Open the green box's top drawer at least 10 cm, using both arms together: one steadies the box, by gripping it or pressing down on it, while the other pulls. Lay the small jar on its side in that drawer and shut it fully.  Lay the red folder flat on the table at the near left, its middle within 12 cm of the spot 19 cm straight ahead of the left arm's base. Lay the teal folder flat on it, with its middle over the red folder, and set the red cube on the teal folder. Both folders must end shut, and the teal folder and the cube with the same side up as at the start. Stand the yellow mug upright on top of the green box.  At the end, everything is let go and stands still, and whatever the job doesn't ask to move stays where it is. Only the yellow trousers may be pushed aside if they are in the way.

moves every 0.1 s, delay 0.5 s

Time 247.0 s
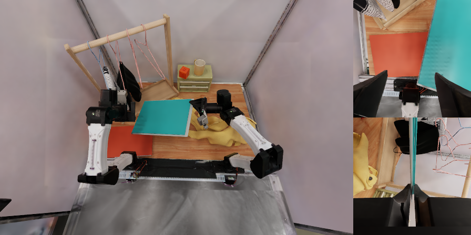C559 R512661372405526517475404508007 L426663352501580560600501497087

R469520492501489504494
R467516492502490505494
R462517492502490505494
R458521491500491504494
R457520492500493503494
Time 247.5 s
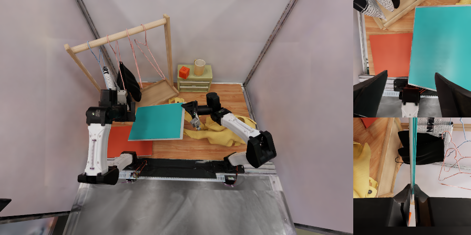C559 R501673374404526507475403505007 L426663352501580560600501497087

R460514494500495503494
R459510496501497503494
R457504499501498504494
R458499501502498505494
R456500501502498505494
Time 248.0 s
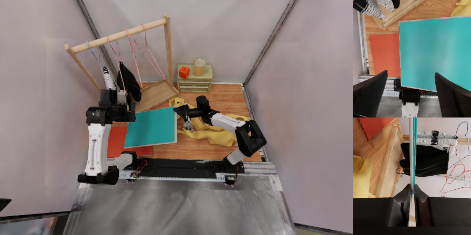C559 R488682373403524498476403501007 L426663352501580560600501497087

R456502500502499504494
R458502499501499504494
R457503498501499504494
R458502499501499504494
R460501500501499505494
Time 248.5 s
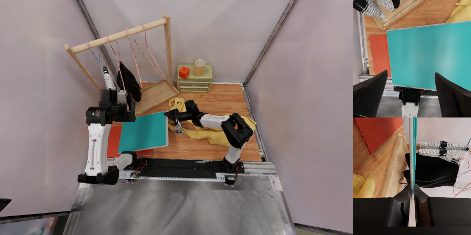C559 R475691372403525494475403501007 L426663352501580560600501497087

R470496500501499505494
R474494499501499505494
R477492498501499504494
R476490499501499505494
R477492497501499505494
